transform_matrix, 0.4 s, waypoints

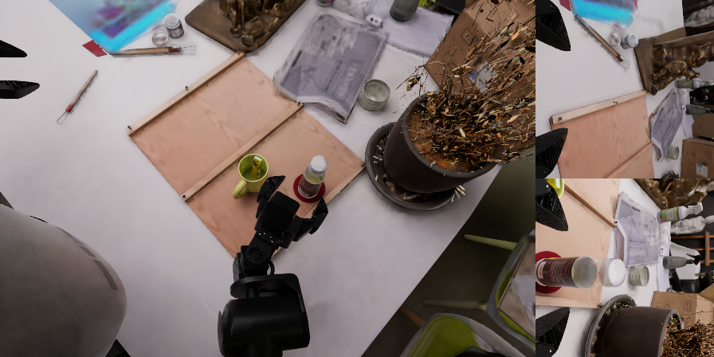R 439 -185 155, 87 8 -48, 10 -100 1, 92. L 264 452 253, 75 -29 -60, -37 -93 -2, 92. Camera 223 -243 797, 26 20 -94, 61 -80 0
right matrix: 0.479 0.099 0.872 0.439 0.054 -0.995 0.083 -0.185 0.876 0.007 -0.482 0.155; gripper: 0.092
left matrix: 0.548 -0.372 0.749 0.264 -0.236 -0.928 -0.287 0.452 0.802 -0.020 -0.597 0.253; gripper: 0.092

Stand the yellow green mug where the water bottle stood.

right matrix: 0.539 0.391 0.746 0.404 0.224 -0.920 0.321 -0.053 0.812 -0.006 -0.584 0.115
